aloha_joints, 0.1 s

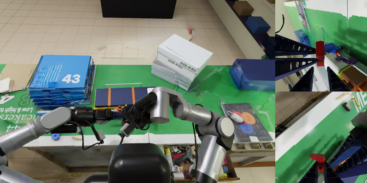R joints -97 -55 42 -112 -102 85 -149, 339 20 199, 12 49 -86, 54 70 47, 12. L joints -94 93 -80 -120 -19 -31 81, 365 33 198, 15 -89 -44, 17 46 -87, 24. Camera -5 -1 922, 59 -6 -81, -4 -100 4
[-1.637, 1.630, -1.392, -2.093, -0.327, -0.539, 1.419, 0.24, -1.698, -0.969, 0.734, -1.958, -1.775, 1.482, -2.604, 0.11]

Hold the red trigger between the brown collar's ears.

[-1.642, 1.615, -1.400, -2.095, -0.339, -0.521, 1.409, 0.21, -1.698, -0.968, 0.734, -1.958, -1.774, 1.482, -2.602, 0.00]
